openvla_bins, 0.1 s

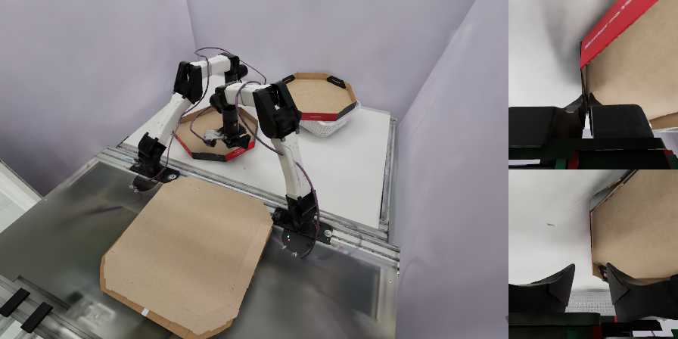R -56 -105 998, 1 67 74, -61 -58 54, 56. L -146 -308 1238, -2 68 73, -14 72 -68, 6. Camera 735, 0 -67 -74

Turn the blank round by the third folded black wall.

128 130 131 128 128 128 166 128 128 128 128 128 128 0
